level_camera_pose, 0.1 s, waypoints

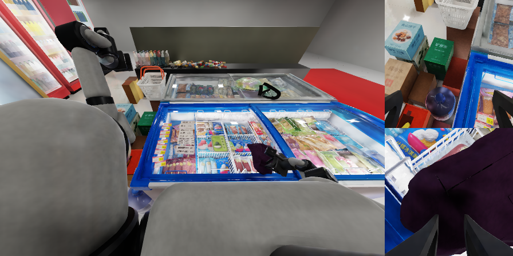R 429 591 283, -30 88 37, 62 -11 77, 25. L -343 161 555, -25 54 81, 96 0 30, 89. Base. Camera 602, 0 71 70, 100 0 0
R607648321470588537562489577025 L414540389475554581596500530089 B500500500

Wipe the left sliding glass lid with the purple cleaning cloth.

R585648321470587540562486577025 L414540389475553581596500529089 B500500499
